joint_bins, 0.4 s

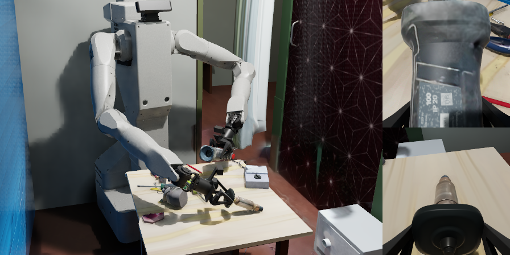R joints -44 -14 47 44 -20 -4 47, 768 25 79, 32 82 -46, 93 -37 -2, 72. L joints 12 66 -49 -110 39 10 23, 443 170 104, 34 -75 -57, -91 -42 1, 64. Camera 1925 -765 881, -83 45 -34, 48 88 0

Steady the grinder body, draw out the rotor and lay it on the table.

130 131 123 120 135 133 130 88 128 128 128 128 128 128 128 64
